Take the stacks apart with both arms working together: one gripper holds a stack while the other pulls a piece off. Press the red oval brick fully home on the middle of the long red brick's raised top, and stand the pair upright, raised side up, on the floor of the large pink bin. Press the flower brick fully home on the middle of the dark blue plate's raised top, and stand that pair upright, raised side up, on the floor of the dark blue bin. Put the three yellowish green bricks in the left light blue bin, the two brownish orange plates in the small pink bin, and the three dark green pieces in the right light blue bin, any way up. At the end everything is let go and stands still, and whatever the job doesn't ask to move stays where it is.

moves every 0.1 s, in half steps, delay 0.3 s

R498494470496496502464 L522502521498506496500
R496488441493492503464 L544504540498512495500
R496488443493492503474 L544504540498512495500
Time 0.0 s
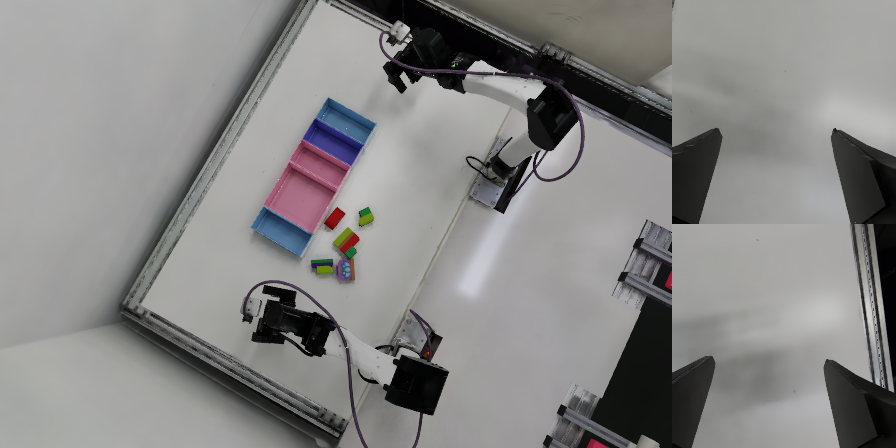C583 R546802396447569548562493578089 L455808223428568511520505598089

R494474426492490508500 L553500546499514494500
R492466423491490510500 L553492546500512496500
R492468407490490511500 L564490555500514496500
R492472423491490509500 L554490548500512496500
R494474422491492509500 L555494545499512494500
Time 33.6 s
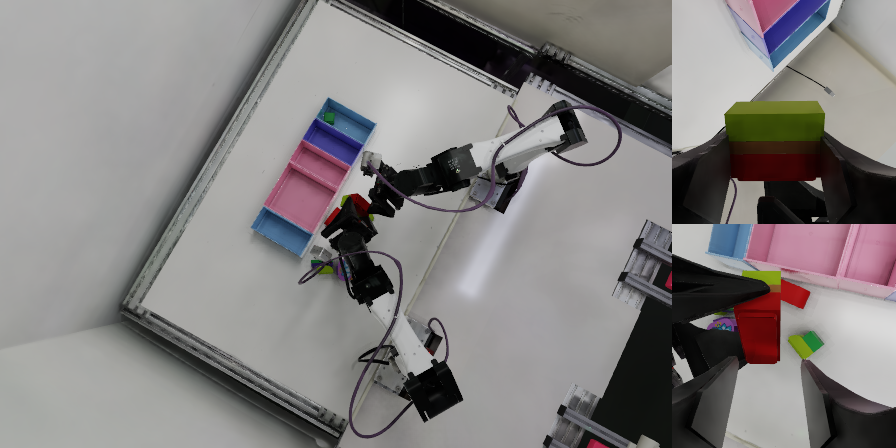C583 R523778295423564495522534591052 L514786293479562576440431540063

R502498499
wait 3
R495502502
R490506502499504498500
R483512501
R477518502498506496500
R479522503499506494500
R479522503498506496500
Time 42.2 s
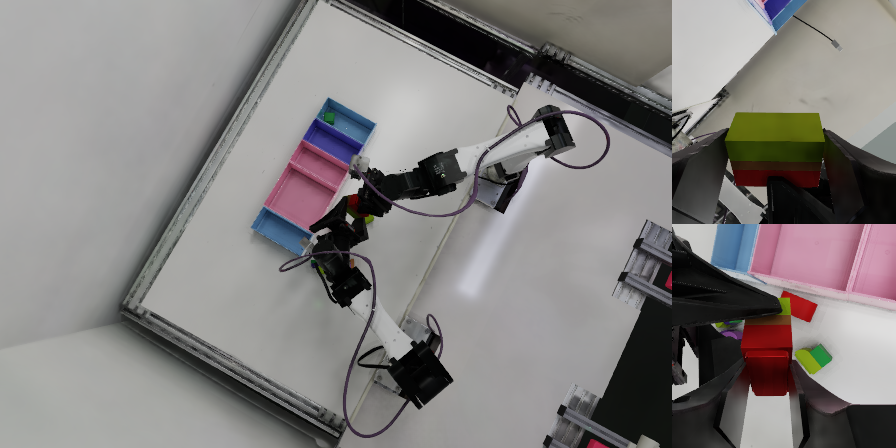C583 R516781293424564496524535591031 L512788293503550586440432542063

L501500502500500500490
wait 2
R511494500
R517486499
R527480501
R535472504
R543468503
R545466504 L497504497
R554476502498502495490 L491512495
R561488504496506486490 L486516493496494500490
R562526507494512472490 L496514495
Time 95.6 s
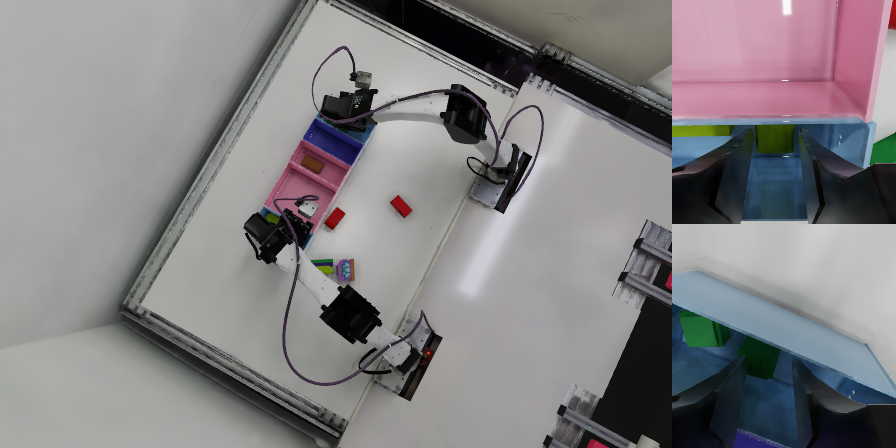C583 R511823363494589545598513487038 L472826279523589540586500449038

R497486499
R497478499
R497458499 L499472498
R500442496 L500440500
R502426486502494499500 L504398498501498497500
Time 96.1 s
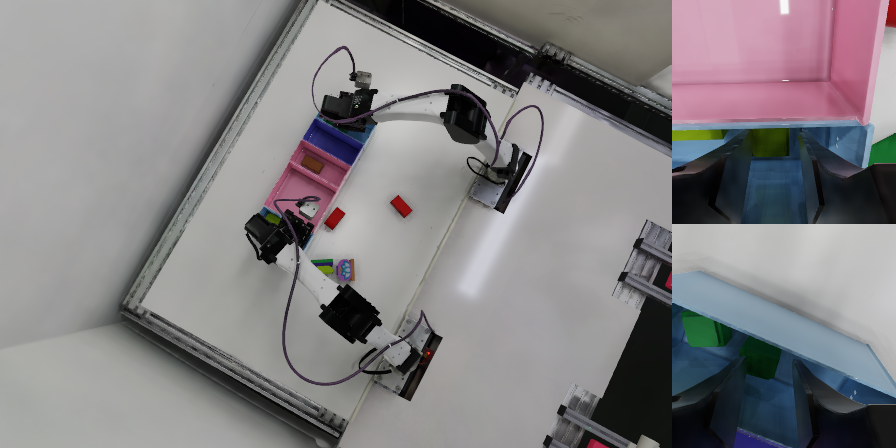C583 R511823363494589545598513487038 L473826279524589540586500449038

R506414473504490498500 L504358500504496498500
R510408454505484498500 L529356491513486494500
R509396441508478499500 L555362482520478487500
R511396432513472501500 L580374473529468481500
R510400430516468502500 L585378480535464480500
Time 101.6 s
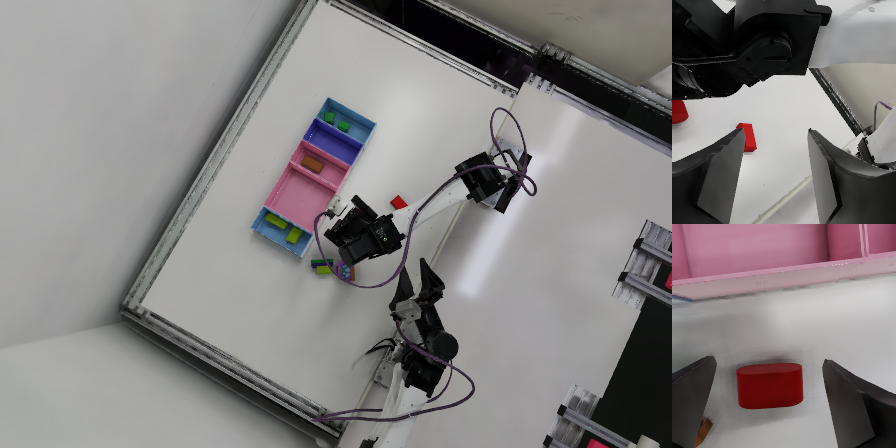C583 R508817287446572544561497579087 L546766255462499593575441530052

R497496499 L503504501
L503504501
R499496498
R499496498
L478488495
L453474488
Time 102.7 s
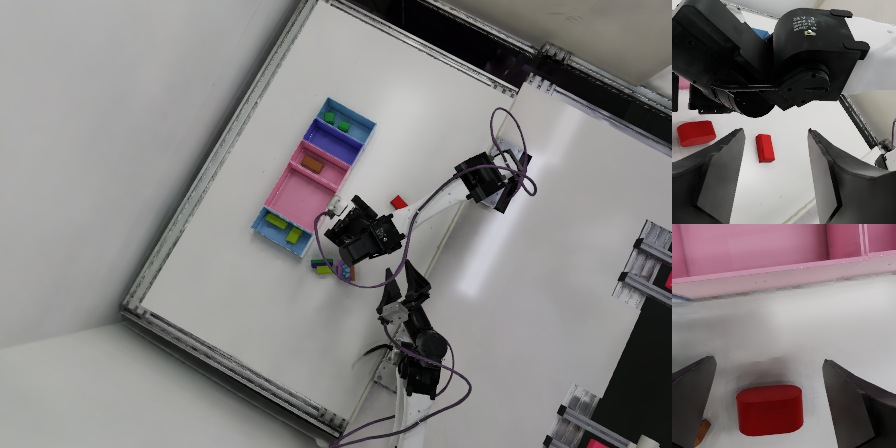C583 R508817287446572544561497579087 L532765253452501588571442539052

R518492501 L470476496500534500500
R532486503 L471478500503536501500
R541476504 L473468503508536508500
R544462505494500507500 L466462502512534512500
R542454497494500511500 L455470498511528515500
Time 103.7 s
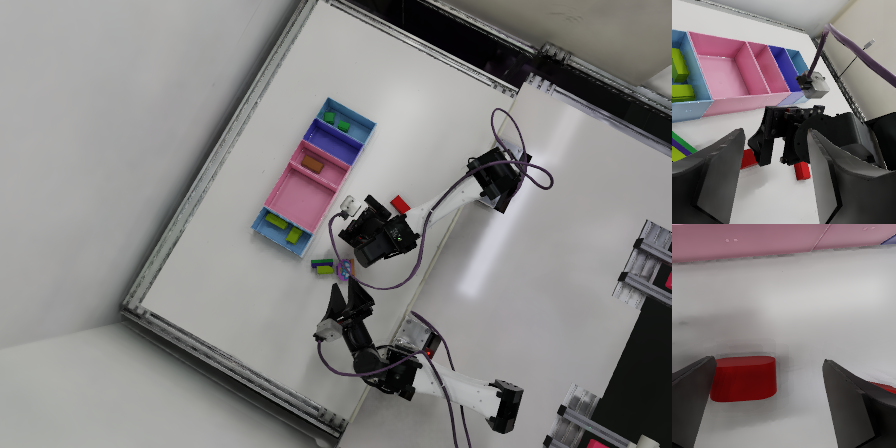C583 R519817286446573543558495581087 L502766244458505590569437536052

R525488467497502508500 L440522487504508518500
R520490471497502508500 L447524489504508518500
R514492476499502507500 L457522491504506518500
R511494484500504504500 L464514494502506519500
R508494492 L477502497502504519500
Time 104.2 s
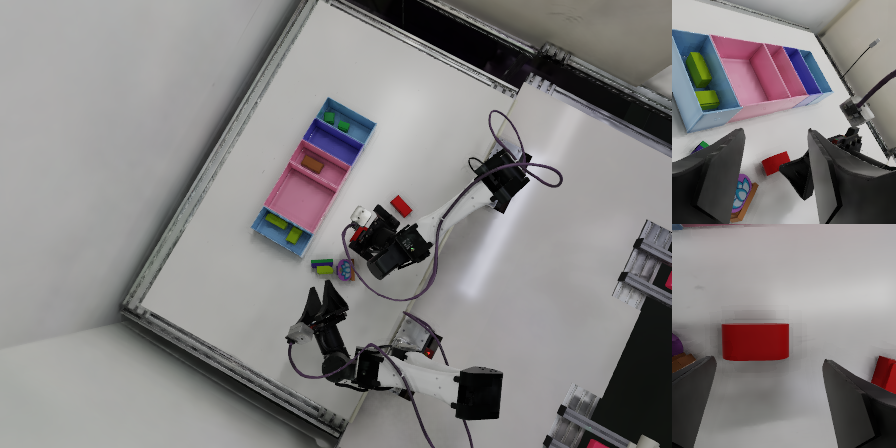C583 R523816279443572540556498583087 L489775242460505592569435533052

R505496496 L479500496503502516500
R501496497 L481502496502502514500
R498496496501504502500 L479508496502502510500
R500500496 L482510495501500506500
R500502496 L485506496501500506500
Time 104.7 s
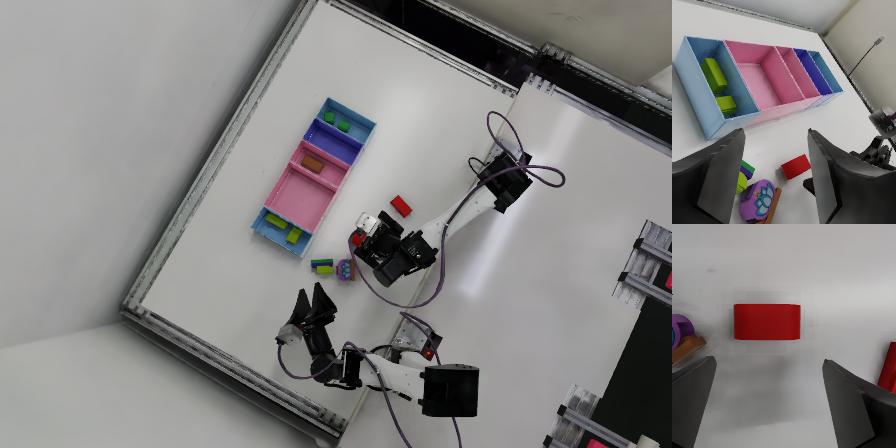C583 R525816275441571539555500583087 L483780241462502593572438531052

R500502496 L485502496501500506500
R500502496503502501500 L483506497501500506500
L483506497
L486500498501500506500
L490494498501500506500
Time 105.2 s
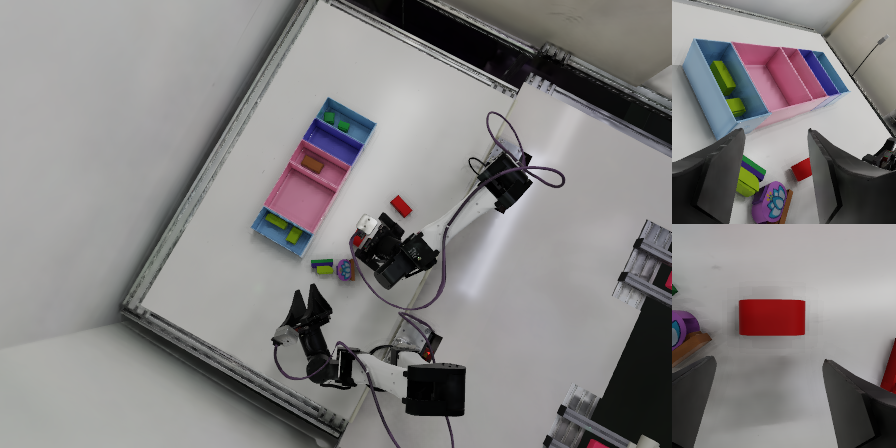C583 R526816273441571538555501583087 L481783240463502593573439530052

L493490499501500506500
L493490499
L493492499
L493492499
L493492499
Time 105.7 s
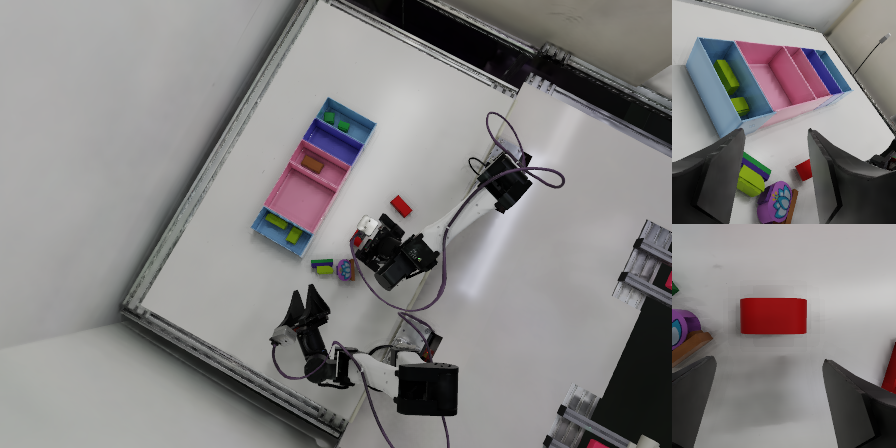C583 R526816273441571539556501583087 L480784240463501593574439530052

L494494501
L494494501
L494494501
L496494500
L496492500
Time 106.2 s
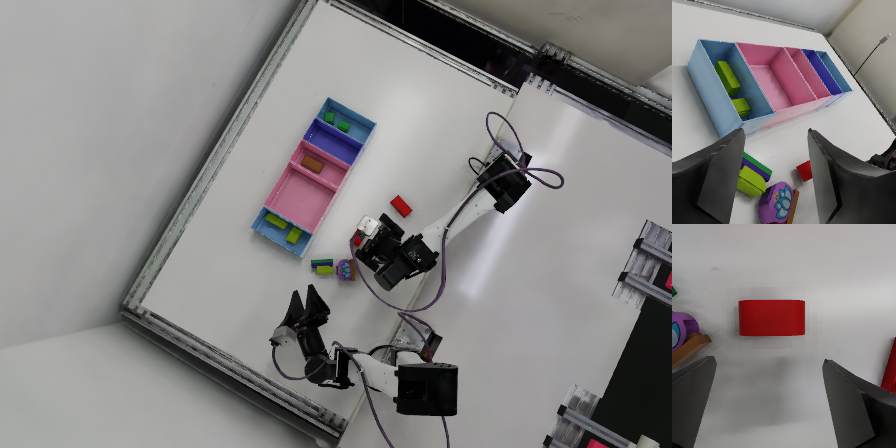C583 R526816273441570540556501583087 L479784240463501593574440530052

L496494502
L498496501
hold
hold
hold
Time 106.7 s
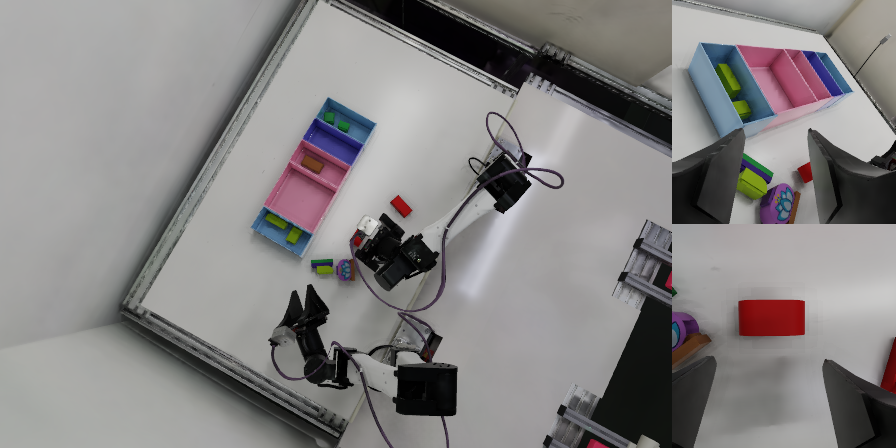C583 R526816273441570540556501583087 L479784240463500593575441530052

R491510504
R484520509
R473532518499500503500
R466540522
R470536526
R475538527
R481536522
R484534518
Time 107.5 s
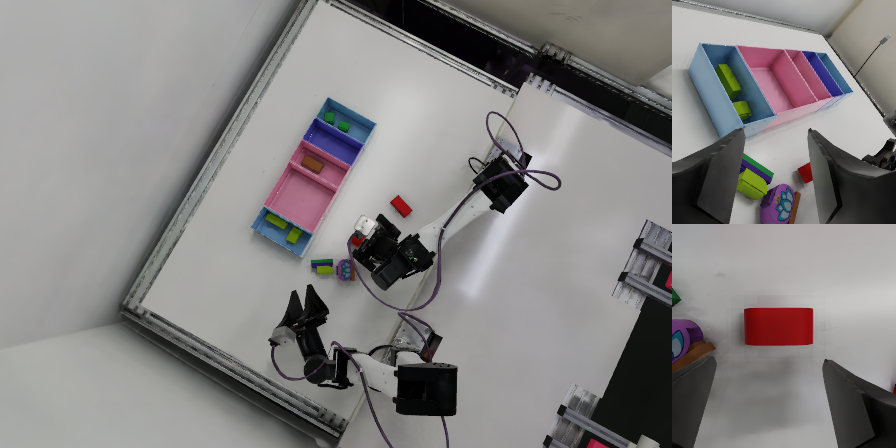C583 R523819274440570539556502582087 L479783240463500593575441530052

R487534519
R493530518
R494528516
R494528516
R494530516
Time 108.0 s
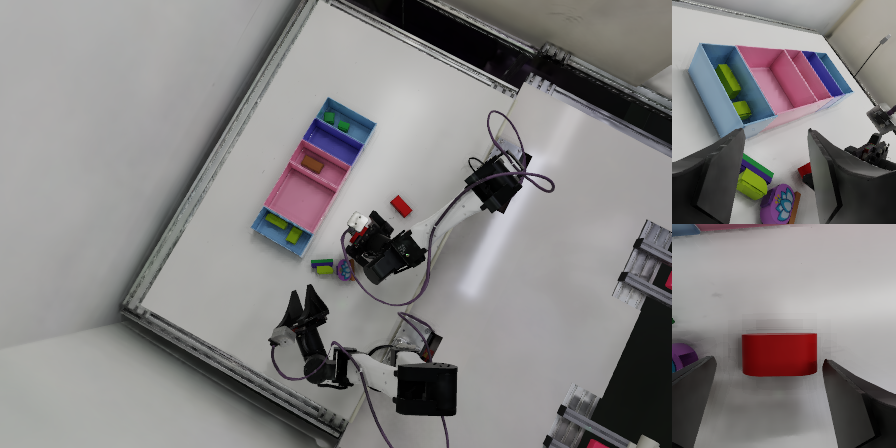C583 R518822276439569540557503582087 L479783240463500593575441530052

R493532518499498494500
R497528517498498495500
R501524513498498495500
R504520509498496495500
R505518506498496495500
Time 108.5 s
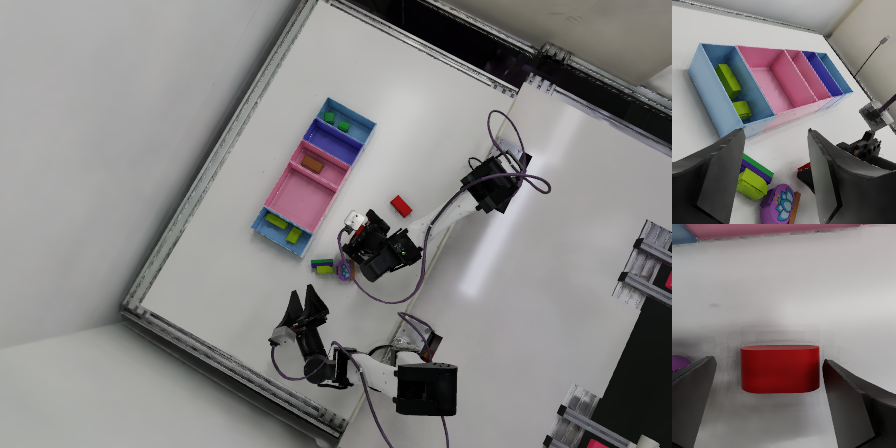C583 R516824278439568540557503582087 L479783240463500593575441530052

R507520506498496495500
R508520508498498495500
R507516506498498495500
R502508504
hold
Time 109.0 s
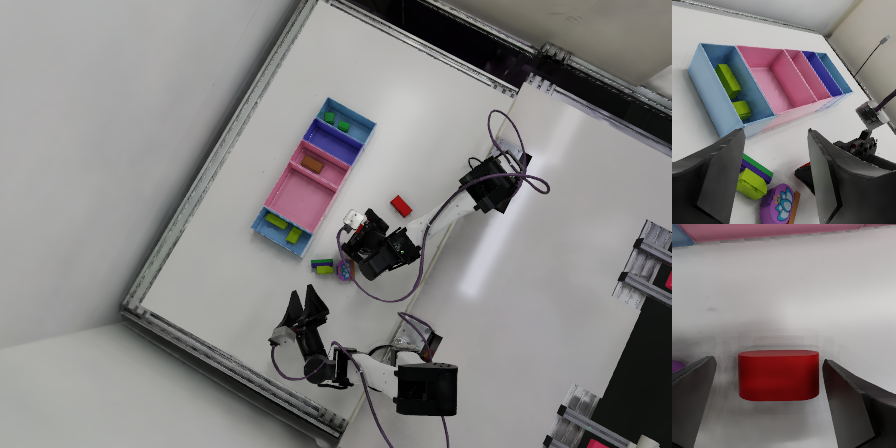C583 R516826278439568540557502582087 L479783240463500593575441530052

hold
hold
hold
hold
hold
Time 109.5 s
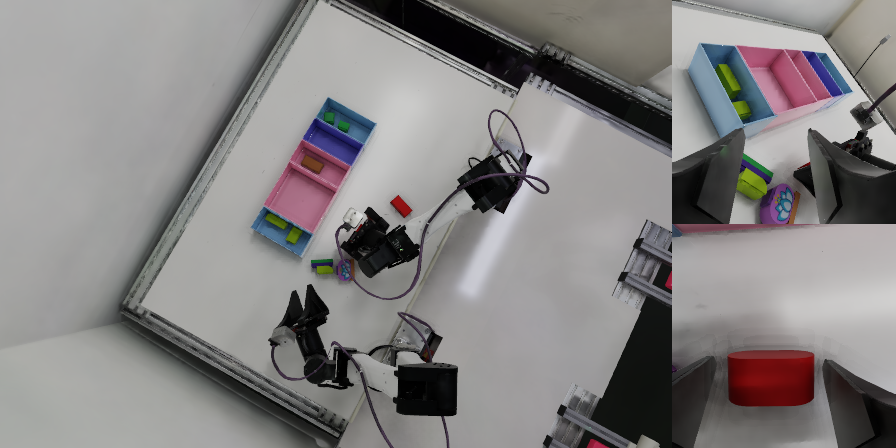C583 R517828279440570539556502583087 L479783240463500593575441530052

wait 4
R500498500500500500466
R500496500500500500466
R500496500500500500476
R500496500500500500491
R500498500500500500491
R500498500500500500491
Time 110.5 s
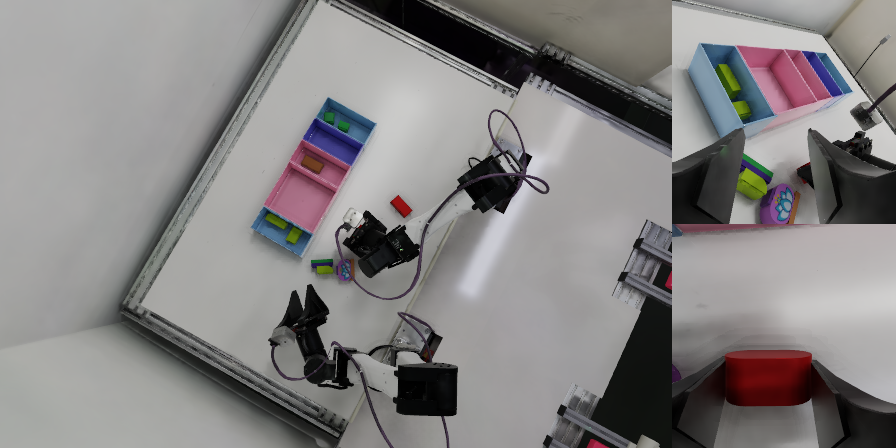C583 R517828279440570539556502583063 L479783240463500593575441530052

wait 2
R502480499495500498490
R503460501490500498490
R507448501474502496490
R508438503460504494490
R507432501447504495490
R511442500442504493490
R517454495441504489490
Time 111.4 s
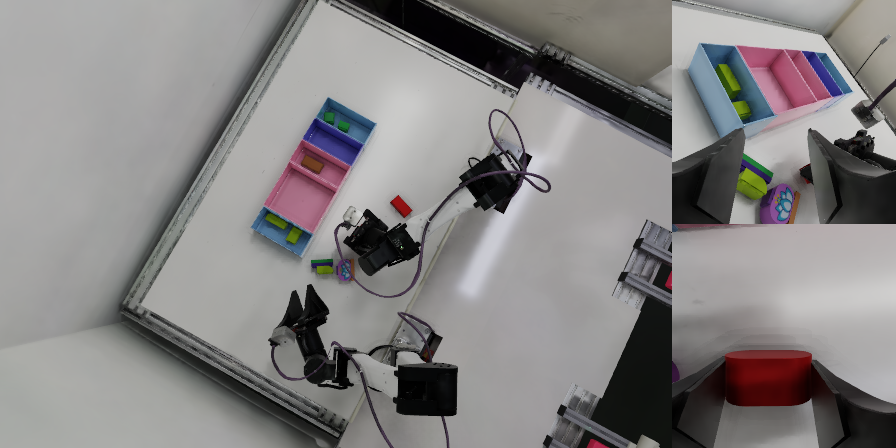C583 R518825280442573536556504583063 L479783240463500593575441530052

R520460487438502488490
R519460483436502489490
R521456482434502490490
R515450480434502490490
R514446478433502492490
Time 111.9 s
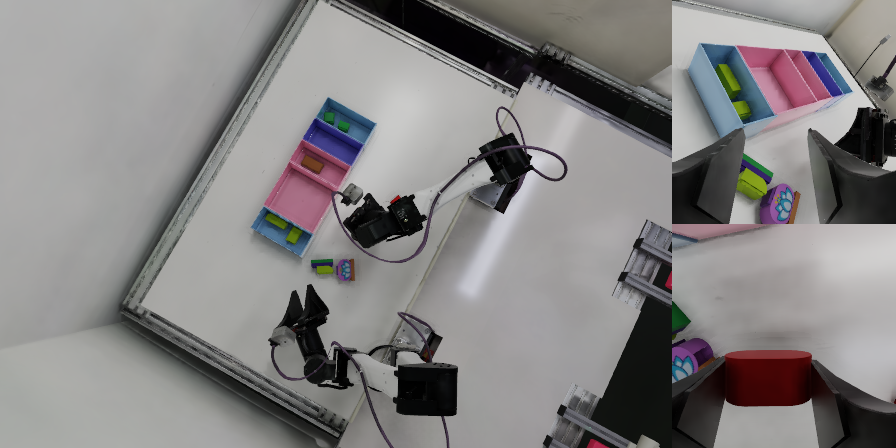C583 R519816283447584514561525575063 L479783240463500593575441530052

R514444476433500492490 L510500507
R516444477433500492490 L519498513
R511440475431500493490 L540496526502500495500
R508438474432500495490 L559498539502500490500
R508436474433500497490 L577506549502500484500
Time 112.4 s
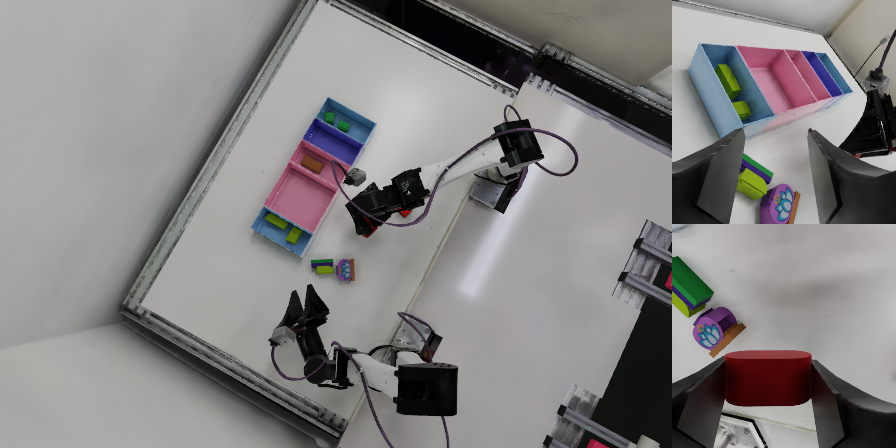C583 R523810284455588484567545559063 L479782240462500593575441530052

R508434474434500499490 L579512550503498481500
R506442473445500500490 L557518536501496482500
R503438477446498502490 L553524536501494478500
R503436477445498500490 L551526536500492476500
R503442481452498501490 L550528533499494478500
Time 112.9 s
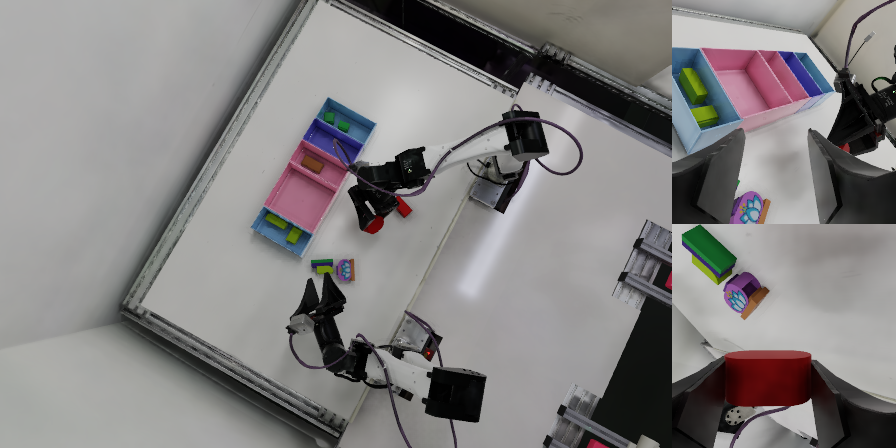C583 R525804285459582459573556539063 L492777249466497594577442526052

R503438483450500500490 L555524535498494481500
R505434482446500502490 L550524535497490479500
R505438482451498504490 L542530531497490479500
R505436487449498503490 L550528535496492480500
R505430487446498502490 L544532535496488480500
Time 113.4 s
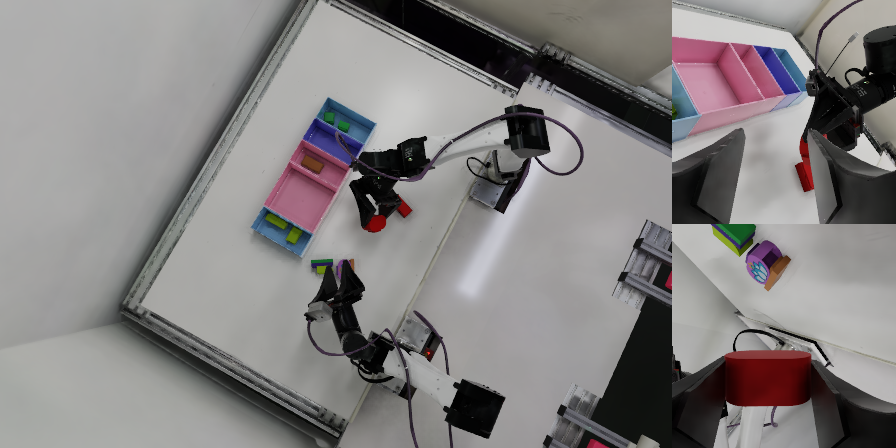C583 R526799284461573444576560525063 L502775256466496594574437524052

R505436487451498504490 L536534528494488481500
R508432488451498502490 L544528531495490485500
R508430488451496504490 L532530527495486485500
R509432490451496504490 L532528527495488485500
R508436492456496504490 L532526527496490486500
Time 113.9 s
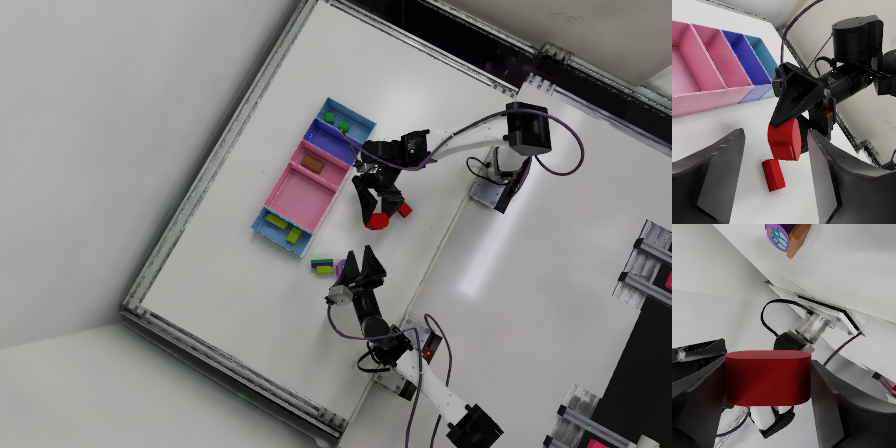C583 R527794284461558429579560506063 L516774265468497595570432522052

R507440490463496505490 L518522521495488489500
R507442490468494508490 L514518518497488493500
R505446491471494509490 L511516515498490495500
R506452495475494509490 L508510514498492496500
R506458495479494507490 L502508510498494496500
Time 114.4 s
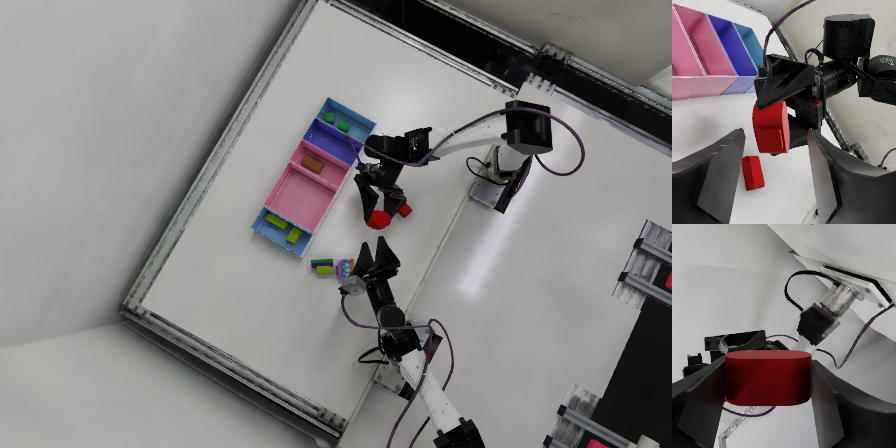C583 R528790284460546421581558493063 L523775270466499594565428523052

R506462495484494507490 L504504509
R506464495486494508490 L507500510
R508468494488494508490 L513498514
R509470496490492507490 L514498516502498499500
R507472497492494508490 L508494512
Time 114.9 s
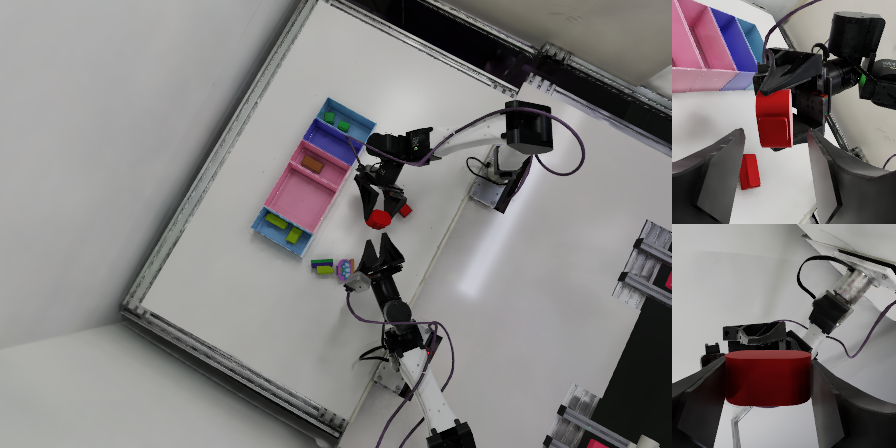C583 R527787284459540418581558488063 L526777272463502593563427527052

R505480498494494505490 L501490508
R501488497 L496486506506498499500
R499496498 L499484507506500499500
L501484506507500501500
R496502502 L501484506505500502500
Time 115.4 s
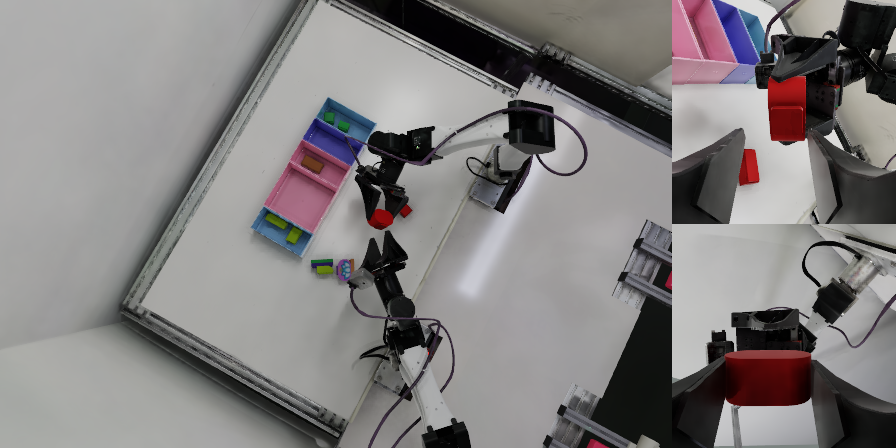C583 R529784283461534415579559487063 L527778273462504593562427528052

R496502502 L501484506
R496502502 L502486505
R496502502 L502488504
R496502500 L501494502
R496502500
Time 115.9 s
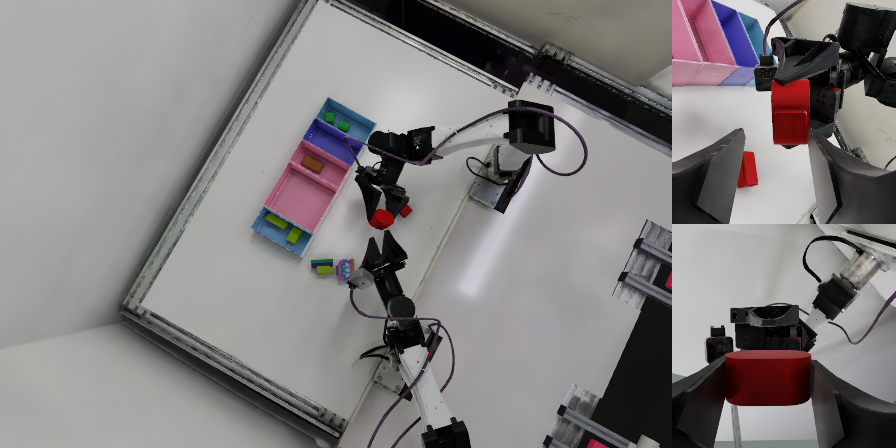C583 R529783283461534414579560487063 L527777274462503593562426527052

R496502500
R497502499
R498504501
R500506500
R500506500
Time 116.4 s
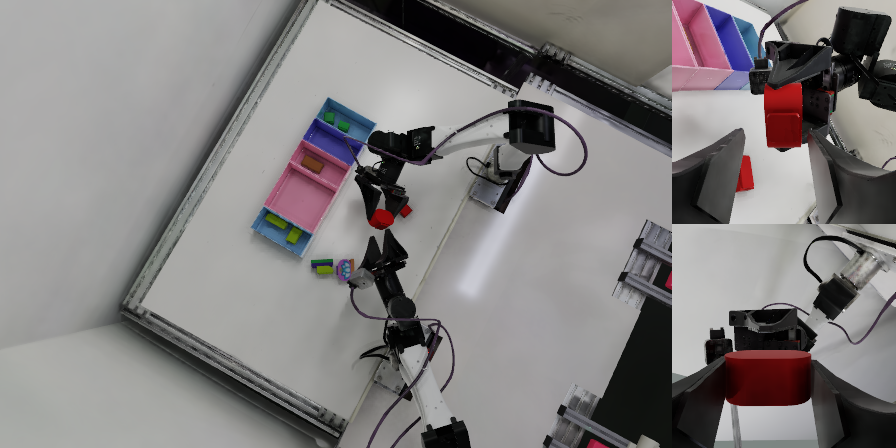C583 R528783283461534414579560487063 L527776274462501593562426526052

R498506501 L502502505
R498506501 L505504511497502497500
R498504501 L509504520
R498504501 L508502523498502496500
R498504501 L506504519
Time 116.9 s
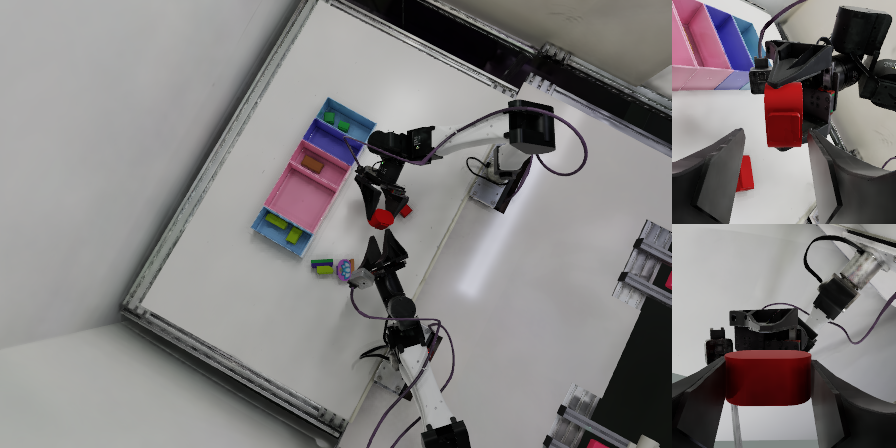C583 R528783283461534414579560487063 L528776274463502593562426526052

R498504501 L503502516
L499496513
L499496518
L499494513
L499494513
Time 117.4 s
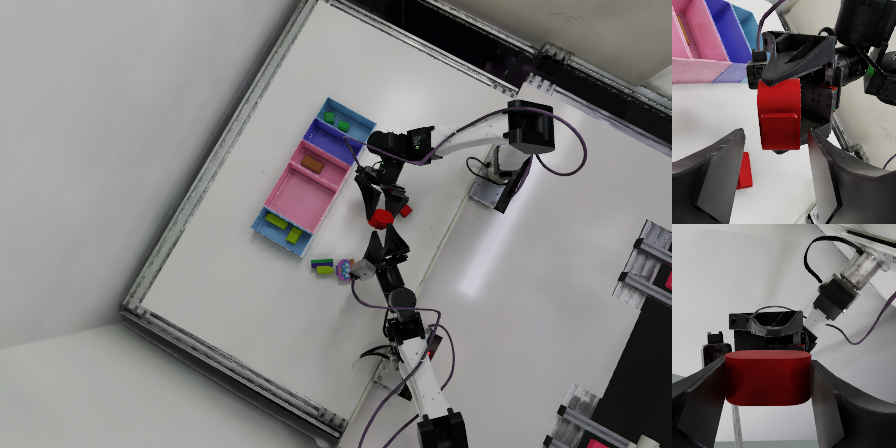C583 R528783283461534414580559487063 L529778278464505593562426528052

L499492513
L499494512
L499496507
L499494503
L500492500
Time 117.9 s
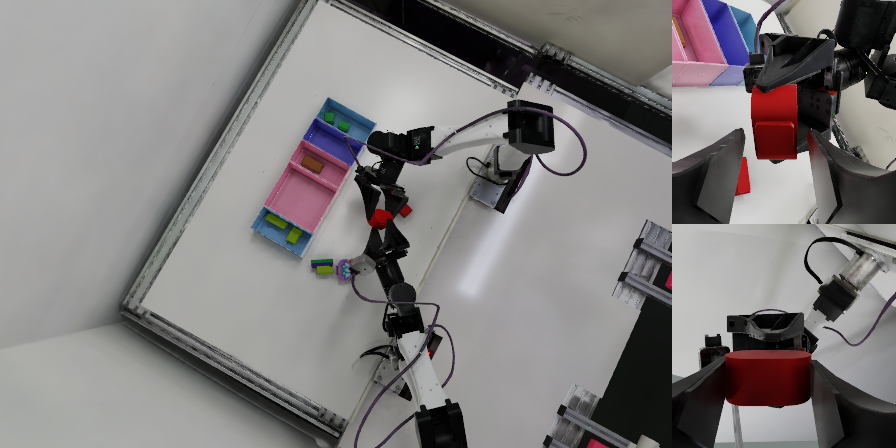C583 R528783283461534415580559487063 L529779281464505593562426528052

L500494500
hold
hold
hold
hold
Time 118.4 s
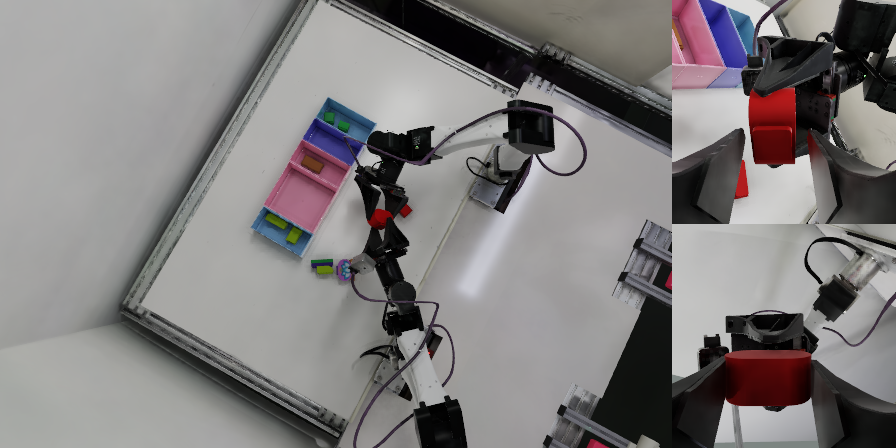C583 R528783283461534415580559487063 L529779281464504593561426527052

hold
L500500500499500498468
L500500500499500498468
L500500500499500498477
L503498501500502500490
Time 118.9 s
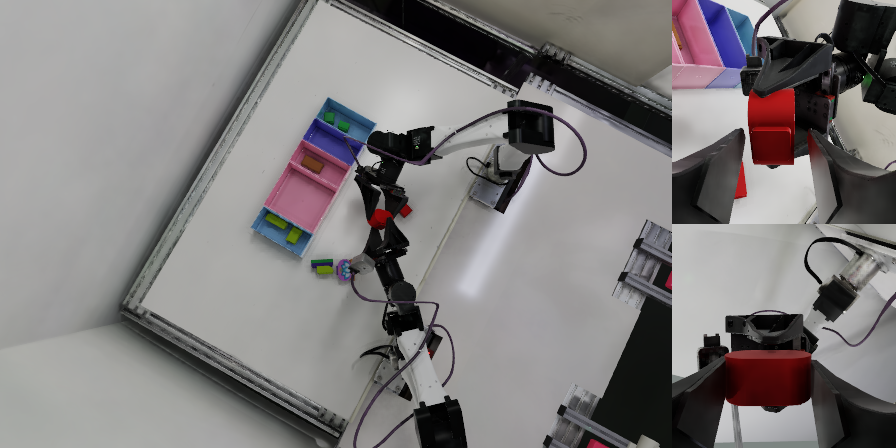C583 R528783283461534415580559487063 L529778281464504593561425527048

L503498501500502500490
L503498501500502500490
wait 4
R500502500500502500519
R499502498500502500519
R499500498500502500516
R502500499 L499504498
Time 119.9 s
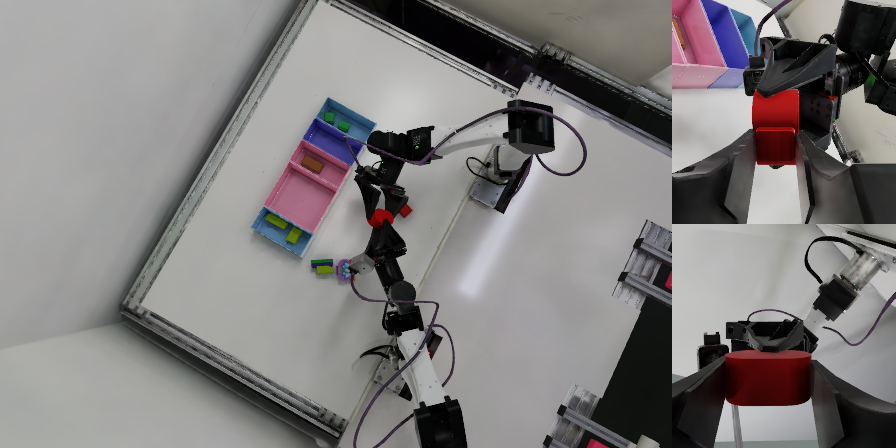C583 R528783283461534414580559487064 L528779281463504593560425528031

R504498498 L497506497
R505500498 L497506497
R505500498 L497506497
R505500498 L497506497
R506502499 L497506497
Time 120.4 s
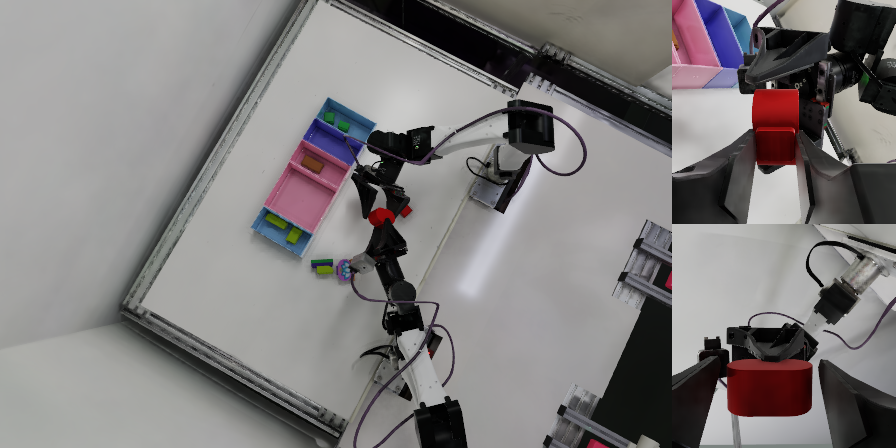C583 R528783283460535415579560487080 L529778282464503593561425526031

R516492521 L497504488
R526482543 L499502478
R548478560 L500500471
R569476566 L501508469
R571482547499492503500 L499524474490500498490
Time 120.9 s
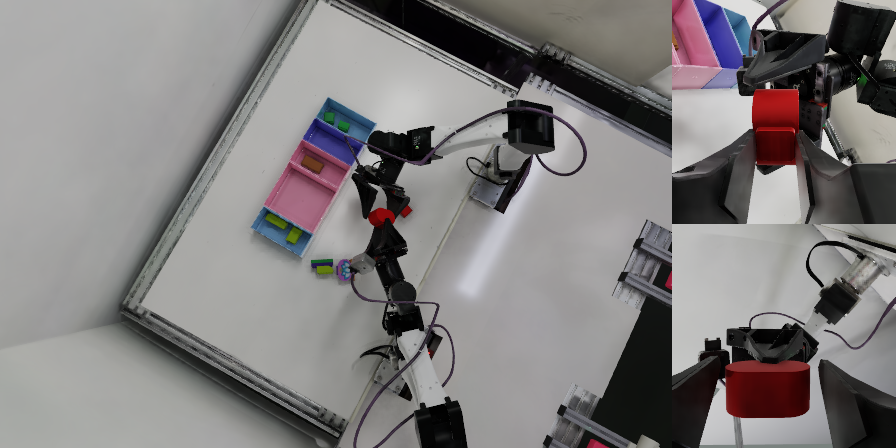C583 R528784285459535416580559486080 L529776281464502593561425525031

R582496531498488501500 L500538485486500498490
R581508521497488499500 L502548490486500498490
R582512518497490497500 L502546495486500498490
R575506515496492500500 L502542495488500499490
R553498507496492502500 L500538496488500499490
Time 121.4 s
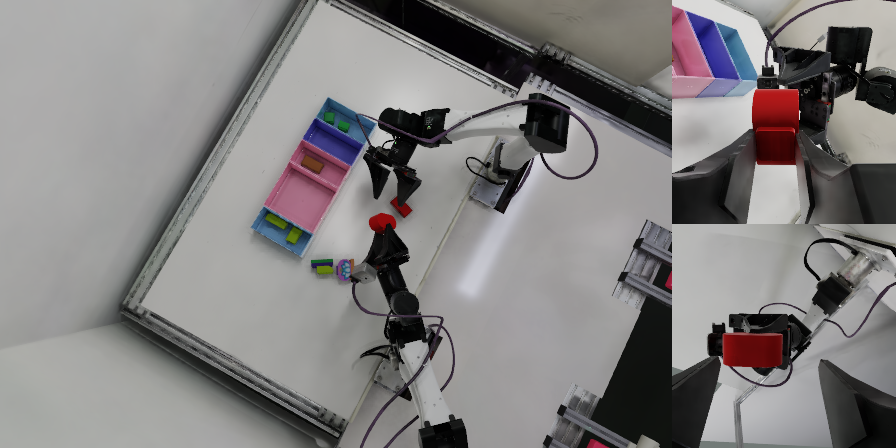C583 R536781296457535417578560485080 L529771277464498593561424523031

R547496503496492502472 L500536496490500498490
R541496504496492502472 L501532497491500500490
R541498504494494501480 L502522499493500499490
R539496504494494501500 L500512500
R537494503494494501500 L498504501
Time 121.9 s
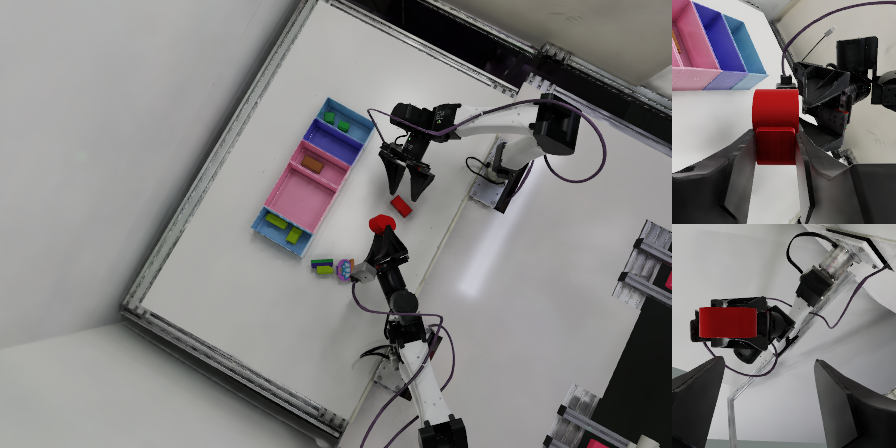C583 R545784299458536417579560487054 L529775277464503593561425526031

R534492502494494501500
R534492502494494501500
R531492501494494501500
R526490499494494501500
R521490497494496501500
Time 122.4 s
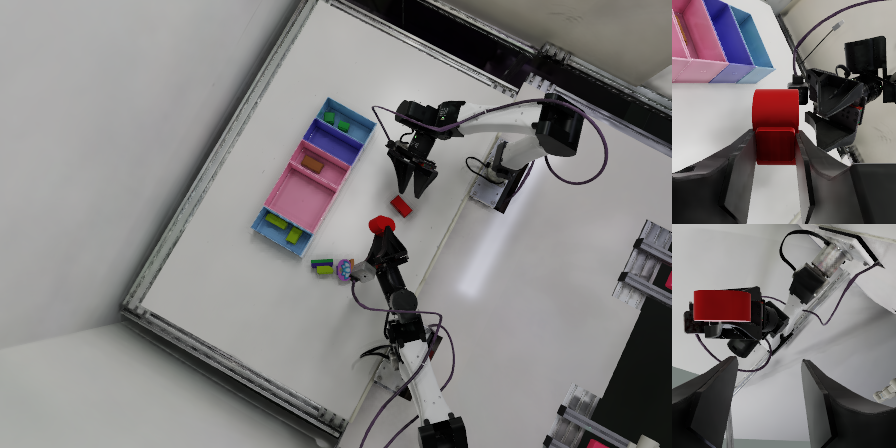C583 R549785301459536417579560487053 L529777277464505593560425527031

R518488496494496501500
R515488495494496501500
R514486496494496501500
R512488497494498501500
R508490499
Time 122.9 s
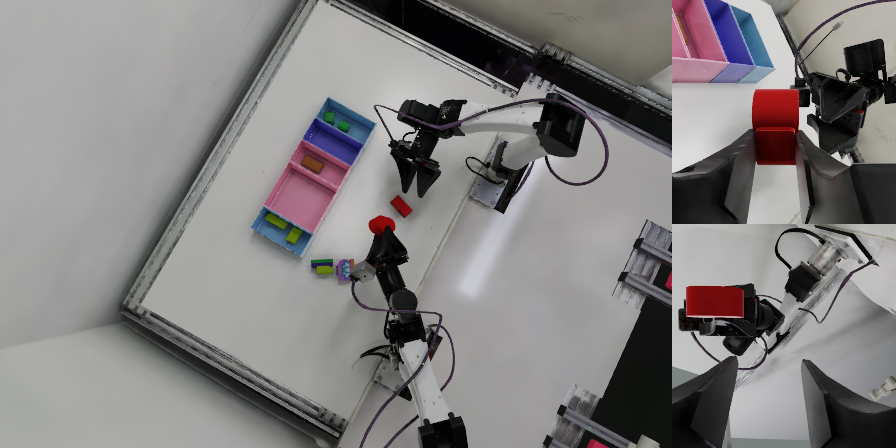C583 R551785301459537416579560488053 L529777277464505593560425527031

R504494498
hold
hold
hold
hold
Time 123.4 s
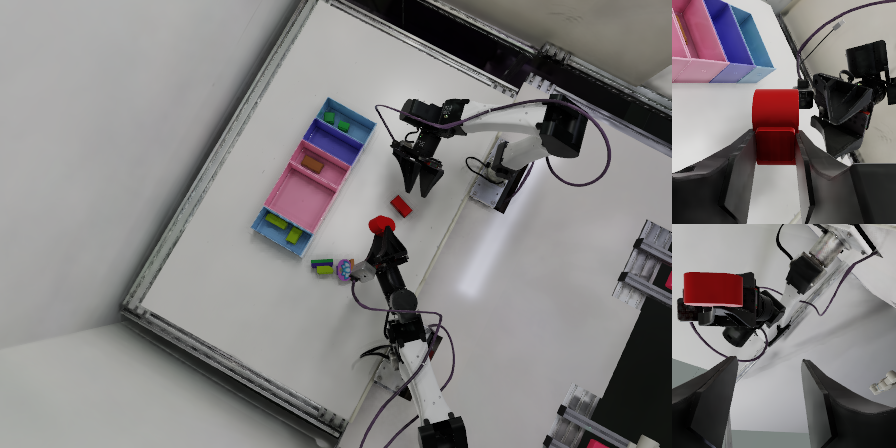C583 R552783301460534415579560487053 L529777277464505593560425527031

hold
hold
hold
hold
hold
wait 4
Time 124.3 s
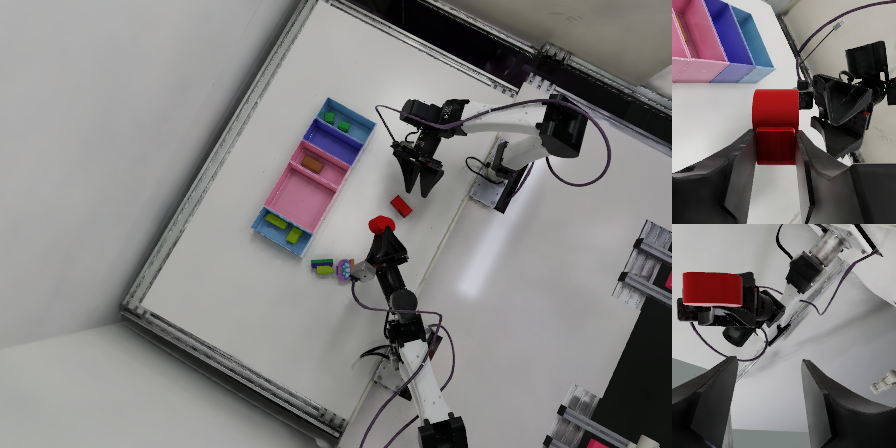C583 R553784301460534415579560487053 L529777277464505593560425527031

R500514529504500498500 L503504507492502501490
R500526555507502497500 L508512514481504502490
R502536578508502494500 L512518521473506503490
R504536588510498498500 L515518524469506503490
R512536582511494500500 L517524523464506503490
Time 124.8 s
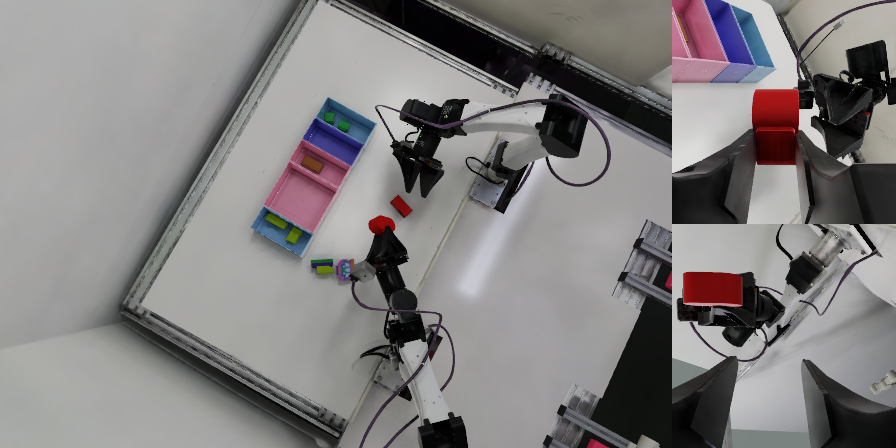C583 R552784302460534415579560486053 L529778277464506593561426529031

R518538580507490501500 L516532521462506504490
R522538578505488502500 L515534519460506503490
R522536578501488502500 L514536518460504503490
R523534575498488505500 L518538521456506504490
R523530575496488506500 L519540522451506504490
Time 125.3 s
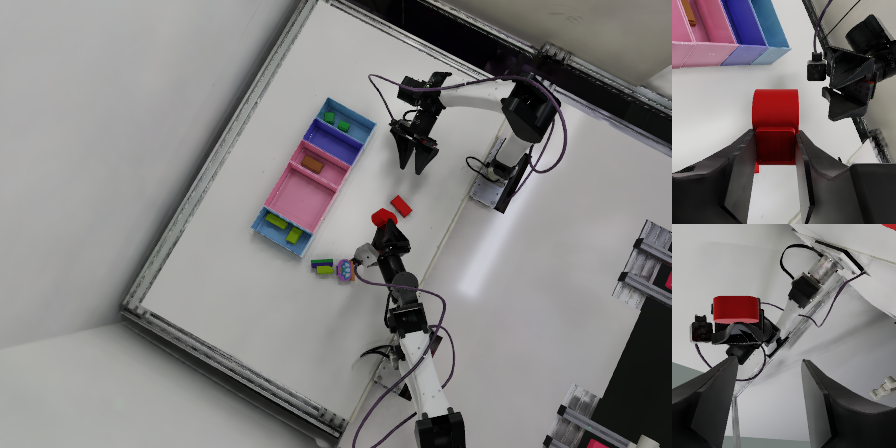C583 R550792319457537418580558484053 L531780282467522592563433539031

R523516547495488504500 L519544524447506504490
R521502522499488503500 L519546522443506505490
R519490498500488500500 L521548517442506506490
R515488494499490498500 L520550515442508506490
R512490497501492497500 L520550511441508504490
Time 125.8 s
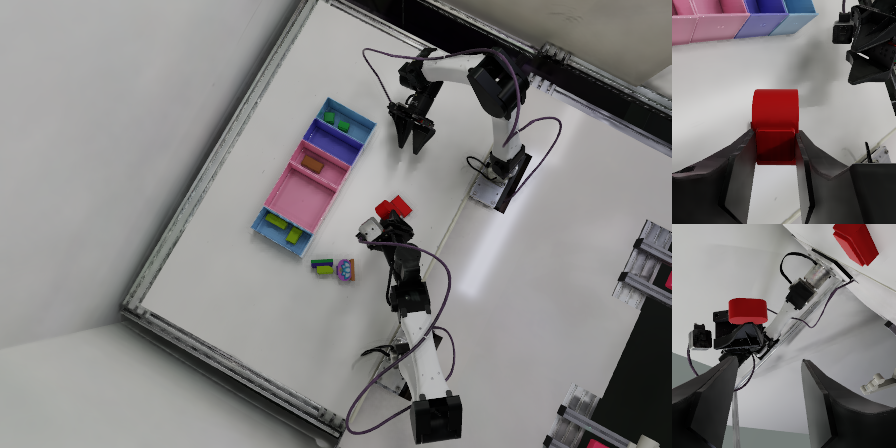C583 R551800335456533417578561483053 L535786289470544585566446552031

R510492498500492496500 L519550509439506505490
R508492499500494496500 L520548506440506507490
R505494498498496496500 L521548504440506507490
R504498498 L519548498440506507490
L518546496437506506490
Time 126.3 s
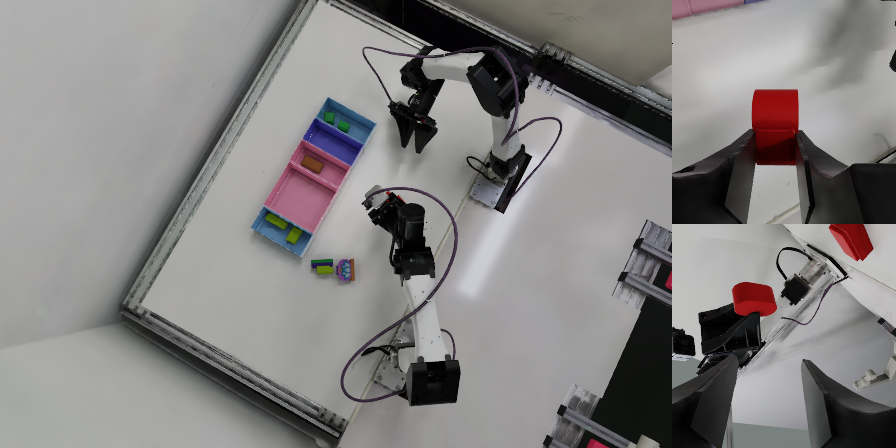C583 R553799335458533416577562486053 L538793297473568568571466562031

L516546493442506506490
L518546487444506507490
L514536472457504506490
L511532466469502505490
L511526465480500504490
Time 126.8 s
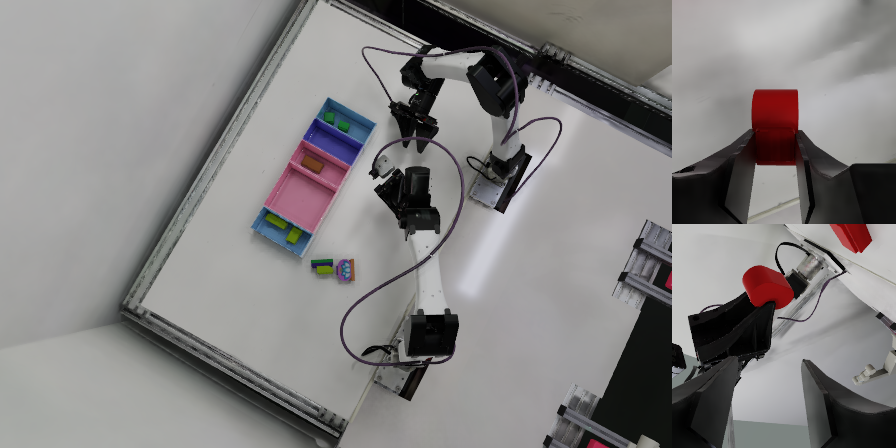C583 R553798334460533415578561487053 L542800305474585547574487566031

L508522473486500504490
L510526478488500503490
L507528477488498503490
L507532477488498503490
L507536477490498502490
